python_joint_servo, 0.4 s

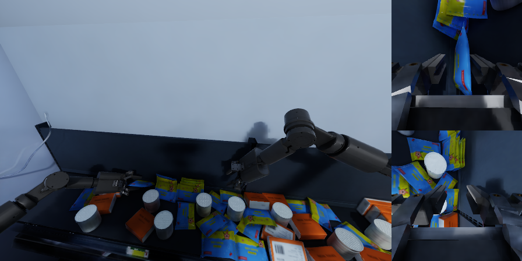R joints -2 62 21 -101 74 84 -16, 540 -156 205, 42 32 -85, 91 -12 41, 38. L joints -112 -54 116 -92 -75 50 102, 657 321 50, 50 -66 -55, -68 9 -73, 45. Torso joints 285. Base. Camera 107 -1 653, 90 -1 -44, 0 -100 1
right.servo_j([-0.026, 1.077, 0.367, -1.765, 1.299, 1.461, -0.286])
right.gripper.move(0.038)
left.servo_j([-1.947, -0.935, 2.026, -1.612, -1.308, 0.866, 1.787])
left.gripper.move(0.045)
torso.move(0.285)
base.move(0.000, 0.000, 0.000)

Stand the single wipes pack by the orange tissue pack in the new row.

right.gripper.move(0.040)
left.servo_j([-1.973, -0.932, 2.080, -1.659, -1.184, 0.872, 1.617])
left.gripper.move(0.044)
